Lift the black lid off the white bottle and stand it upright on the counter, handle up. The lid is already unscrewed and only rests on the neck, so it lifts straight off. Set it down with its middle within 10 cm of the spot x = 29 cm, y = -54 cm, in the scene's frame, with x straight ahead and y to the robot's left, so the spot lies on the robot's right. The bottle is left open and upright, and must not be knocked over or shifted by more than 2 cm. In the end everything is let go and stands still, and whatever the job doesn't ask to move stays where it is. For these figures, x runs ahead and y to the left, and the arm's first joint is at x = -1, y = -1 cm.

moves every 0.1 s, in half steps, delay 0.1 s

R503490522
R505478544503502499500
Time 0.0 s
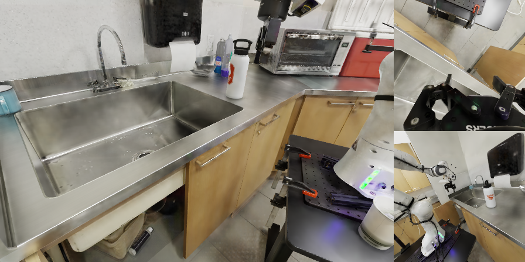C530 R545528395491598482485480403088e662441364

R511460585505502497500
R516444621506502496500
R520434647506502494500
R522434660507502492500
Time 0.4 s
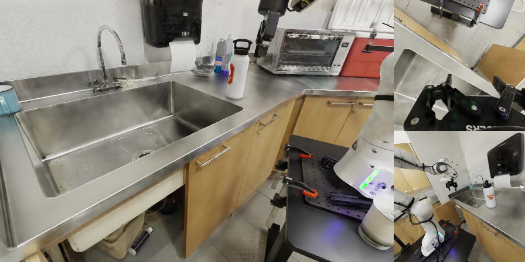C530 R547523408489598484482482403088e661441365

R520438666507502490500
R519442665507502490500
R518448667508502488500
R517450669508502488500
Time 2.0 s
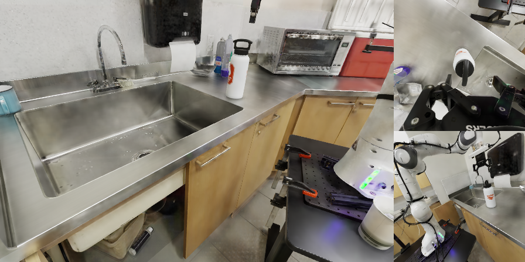C530 R560505500498600500470500404088e619444393

R494494551
R495488528
R496486513
R498486508
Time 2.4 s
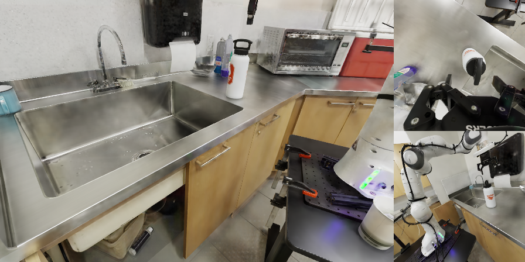C530 R559506506500600502470502405088e614447398

R501488504
R501490504
R501492504
R499496504
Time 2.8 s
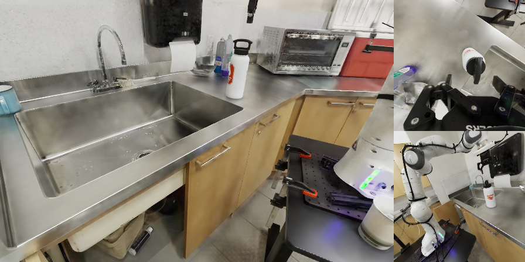C530 R560505506500600501471501404088e613447398

hold
hold
hold
hold
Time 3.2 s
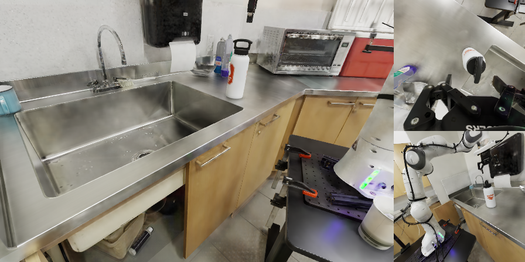C530 R559504506500600501471501404088e612448399

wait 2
R488508484500504500500
R477518467
R468544454500510500500
R463566446500514500500
R470582455502516501500
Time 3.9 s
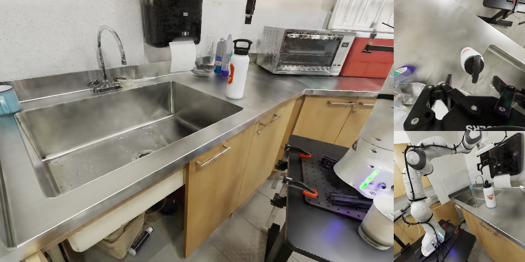C530 R557507504501600499470500405088e612448399

R482590463504514501500
R496578472504512501500
R503564476504508501500
R503544478504506501500
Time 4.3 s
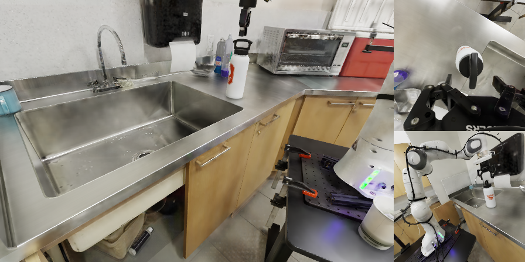C530 R553521501501600498464499407088e611448397

R500530479506504502500
R498516480506504502500
R498508480506504502500
R498502480
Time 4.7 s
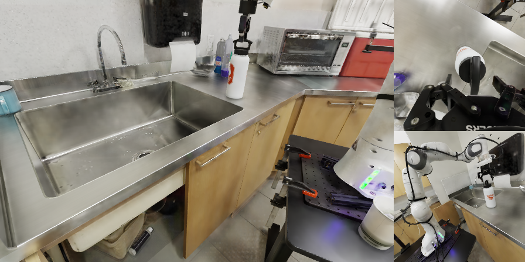C530 R554524501501600498463499407088e611447397

R499502483
R499502483
R499502483
R501504484
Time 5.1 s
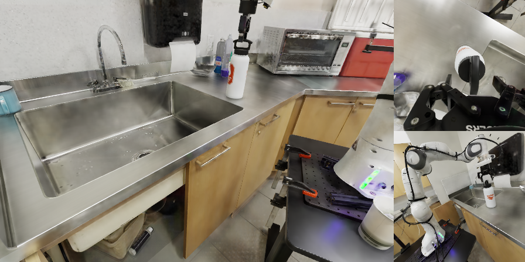C530 R553524501499600500462500407088e612447396

R505506485
R505506491
R505506497
R504504501
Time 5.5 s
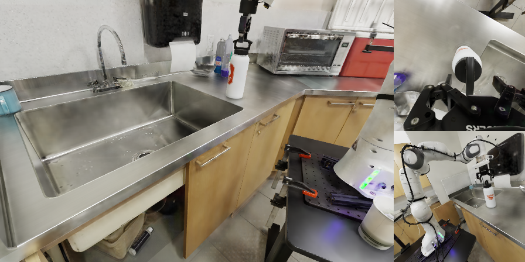C530 R553524498500600501462501408088e614446394

R501502504
R501500504
R499500504
R499500504
R499500504
R499500504
R499500504
R499500504
R499500504
R499500504500500500460
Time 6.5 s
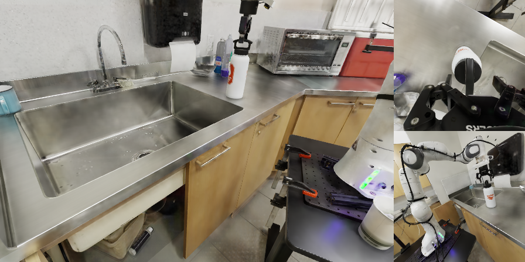C530 R554525498500600501462501408088e614445394

R499500504500500500460
R499500504500500500460
R499500504500500500460
R499500504500500500460
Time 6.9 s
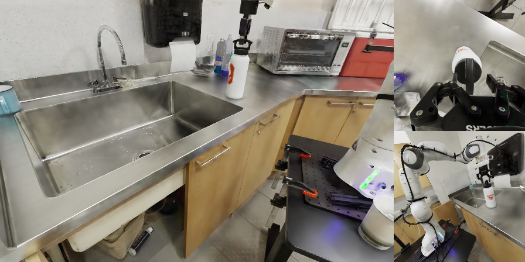C530 R554525498500600501462501408057e614445394

R499500504500500500460
R499502504500500500460
R501502503500500500462
R501502503498500499472
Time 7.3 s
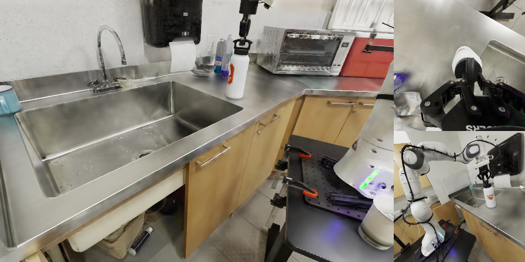C530 R553525499500600501462501408024e614446394

R502500501498500499481
R501492498498498499484
R499484496498498499484
R500466494498498499484
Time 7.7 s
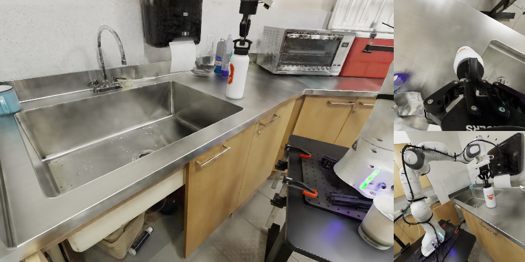C530 R554525499500600501462501408016e614446395

R500448494
R502442494
R502440494
R504452493
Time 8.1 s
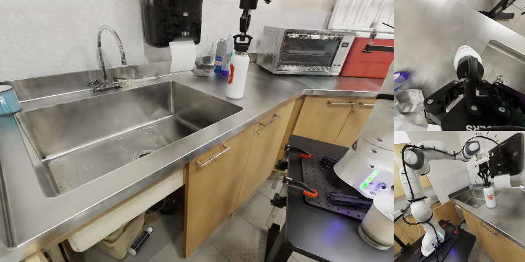C530 R553519500500600501462501408016e614446395

R506464494
R509478492
R509486492
R509490492
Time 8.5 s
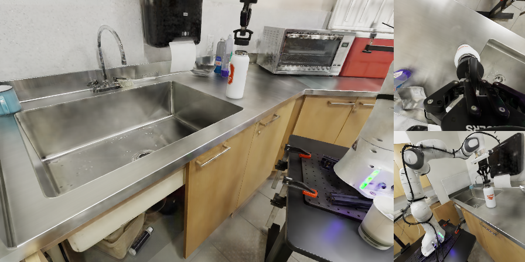C530 R552514500500600502462501407016e614446395

R509492492
R507492492
R507494492
R506494494
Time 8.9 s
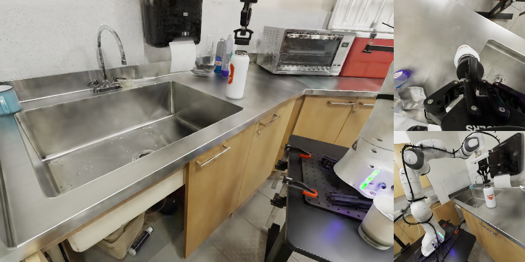C530 R553514499500600501462501407016e614446395

R506494496
R505496497
R503498499
hold
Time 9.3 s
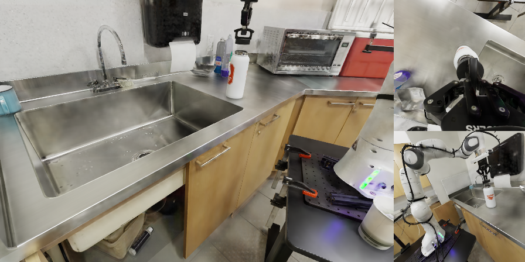C530 R553514499500600500462501408016e614446395

hold
R525498506
R549496511
R591494525
R622496531
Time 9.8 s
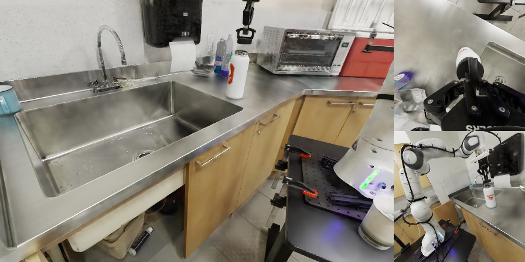C530 R559513501502600501462502408016e616445395

R645504534
R651510534
R648524530
R643536531
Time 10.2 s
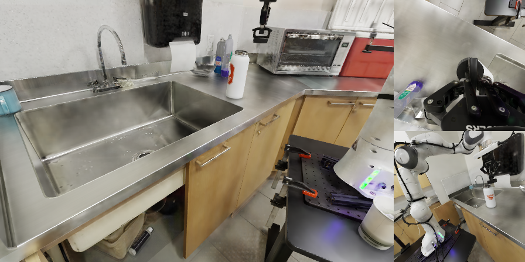C530 R582512509502600500461501408016e621444395

R633556532
R627572536503496505490
R611596533503496505490
R599614532503498505490
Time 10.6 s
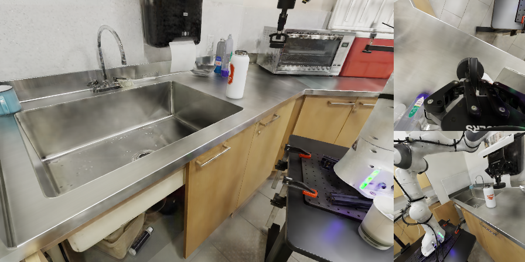C530 R605520514502600499461500408016e625444397

R575636528503498505490
R557652526504498508490
R536664524504498508490
R527670521503500505490
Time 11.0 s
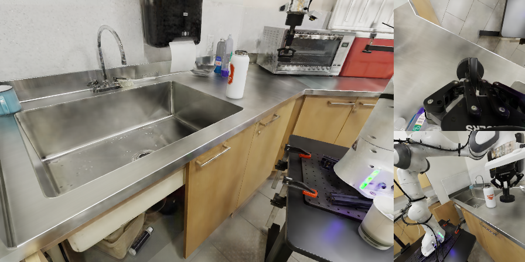C530 R617539517502600499462500407016e625446401

R516670516
R508668515503500505490
R500646513504500506490
R496626511504500506490
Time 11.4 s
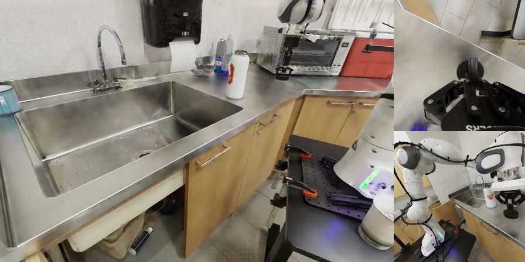C530 R620560518502600498463499407016e621449407

R495596509504502506490
R493574508504502506490
R495554509506502506490
R495542509506502506490
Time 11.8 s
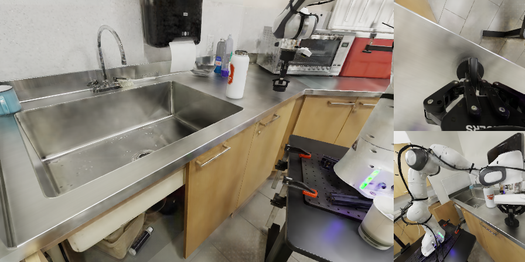C530 R620574518502600498463499407016e617454412

R496534507506502506490
R496530505504502506490
R496522505504502506490
R496518505504502506490
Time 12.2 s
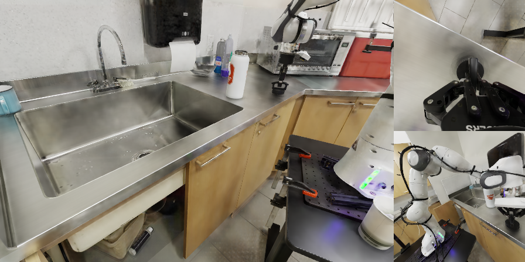C530 R620577518502600498463499407016e616455414

R496514507504502506490
R496514507504502506490
R494514506504502506490
R497512503505502504490
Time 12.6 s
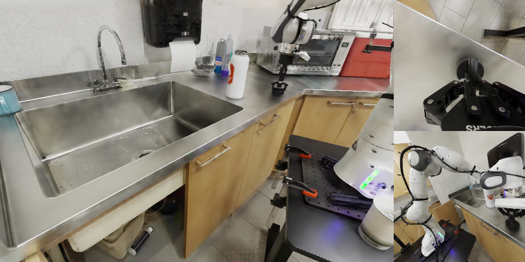C530 R620578519501600499463499407016e616455414

R499508502
R498504499
hold
hold
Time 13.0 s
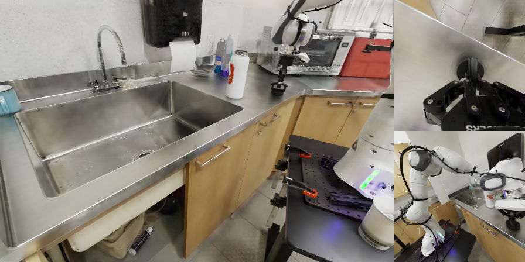C530 R620579519500600500462500407016e616456414

hold
R499500497500500500540
R499500497500500500540
R499498497500500500540
R501496498499500502540
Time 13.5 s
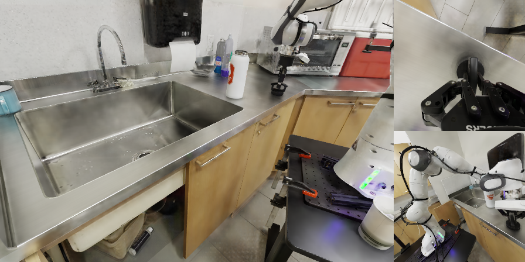C530 R620580519500600501463501407030e616455414

R501480498497500501540
R503468499498500499540
R504434499498500499536
R507404498498500499527
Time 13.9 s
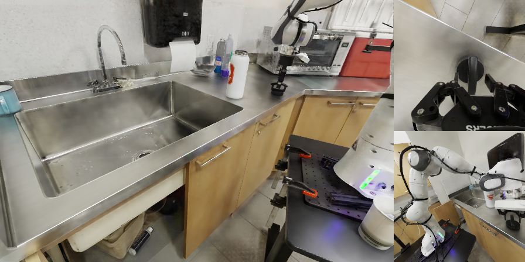C530 R619579519499600502462501407066e617455413

R514380496496500499518
R520366496495502496509
R521382494496502494500
R521404492496502494500
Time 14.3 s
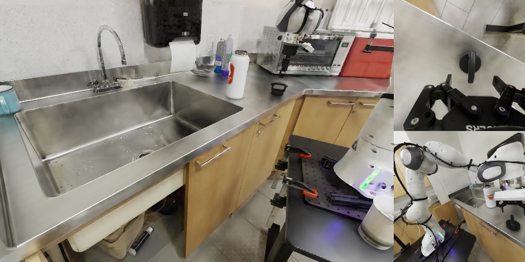C530 R620562521497600503463502407088e621450408

R516442490494502492500
R514470490494504492500
R511486491492504491500
R511492491492504491500
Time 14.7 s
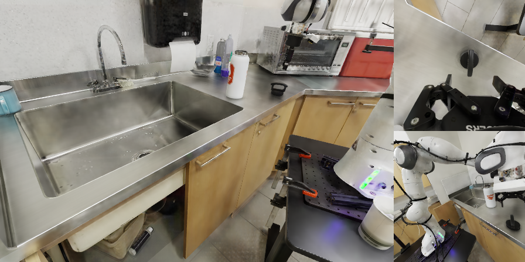C530 R621555521496600503463501407088e624448405

R511492493495502490500
R512490495495502490500
R509492497496502492500
R506494500497502495500
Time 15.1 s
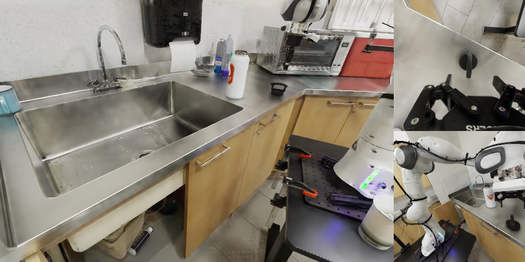C530 R621555520498600502463501407088e623448405

R506498502
R503500503
R501504503
R499504502
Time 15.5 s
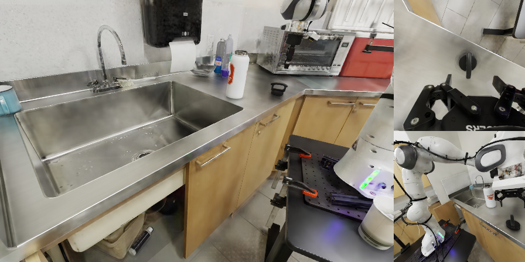C530 R622554519500600501462501407088e623448405

R499504502
hold
hold
hold
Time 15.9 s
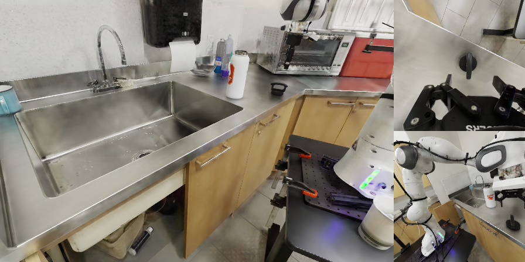C530 R622554519500600500462500407088e623448406

hold
hold
hold
hold
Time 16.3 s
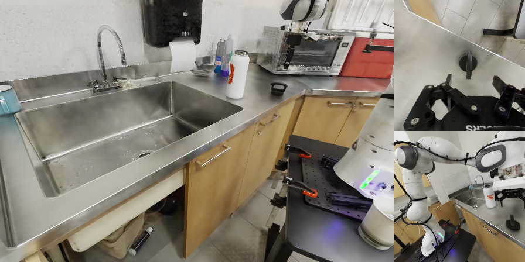C530 R622554520500600500462501407088e623448406

hold
hold
hold
hold
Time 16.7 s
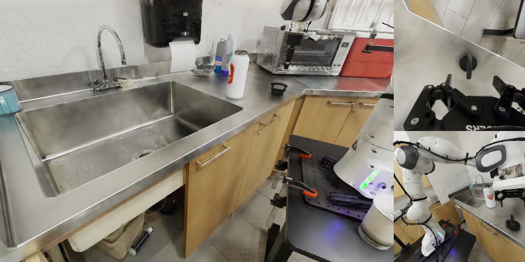C530 R622554520500600500462501407088e623448406

hold
hold
hold
hold
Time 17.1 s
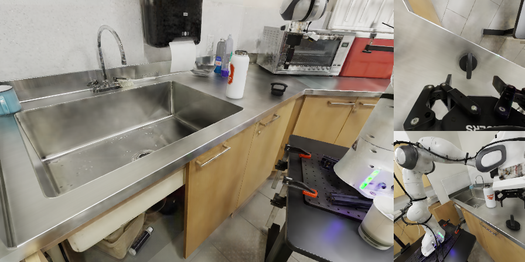C530 R622554520500600500462501407088e623448406

done
